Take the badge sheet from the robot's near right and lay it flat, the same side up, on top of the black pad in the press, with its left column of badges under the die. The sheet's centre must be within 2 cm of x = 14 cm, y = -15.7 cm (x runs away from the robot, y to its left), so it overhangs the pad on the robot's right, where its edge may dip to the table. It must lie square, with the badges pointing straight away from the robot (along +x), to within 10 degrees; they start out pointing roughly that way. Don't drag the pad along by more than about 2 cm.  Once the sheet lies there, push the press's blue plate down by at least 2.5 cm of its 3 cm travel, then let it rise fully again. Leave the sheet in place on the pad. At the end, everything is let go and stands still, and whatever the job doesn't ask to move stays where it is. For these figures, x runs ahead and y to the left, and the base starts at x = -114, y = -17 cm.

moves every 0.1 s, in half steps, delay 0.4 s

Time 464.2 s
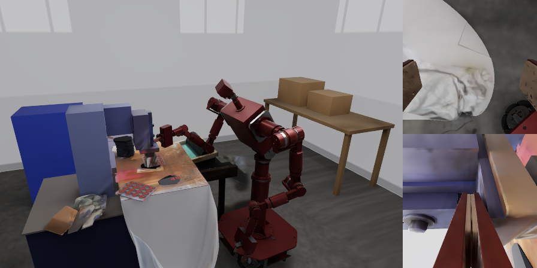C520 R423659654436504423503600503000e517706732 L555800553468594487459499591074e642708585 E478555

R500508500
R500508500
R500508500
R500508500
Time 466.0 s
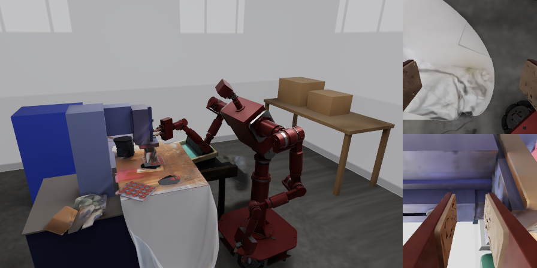C520 R425646657440500420501600499025e510704731 L555800553468594487459499591074e642708585 E478555

R510476533489494505516
R504486521494496503500
R499498506
hold
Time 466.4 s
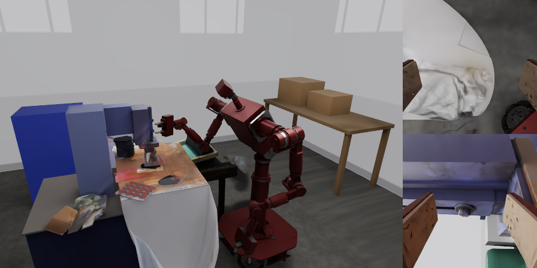C520 R426641664443492418496600493050e509705735 L555800553468594487459499591074e642708585 E478555

hold
hold
hold
hold
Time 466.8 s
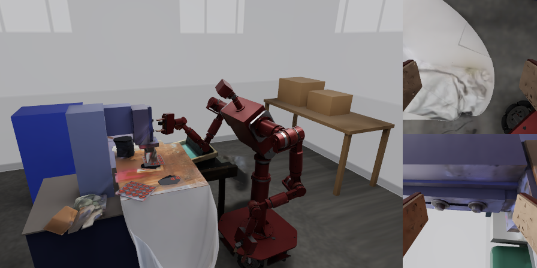C520 R428637668446486417493599488065e509706738 L555800553468594487459499591074e642708585 E478555

hold
hold
hold
hold
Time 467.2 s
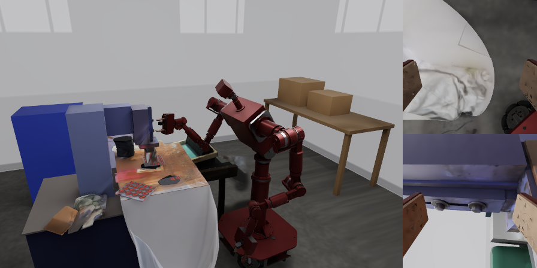C520 R428637668446486417493599488065e509706738 L555800553468594487459499591074e642708585 E478555

hold
hold
hold
hold
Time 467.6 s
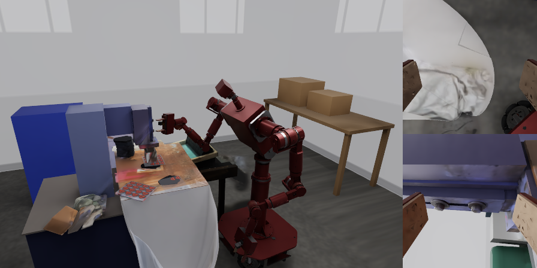C520 R428638668446487417493599488065e509706738 L555800553468594487459499591074e642708585 E478555

done
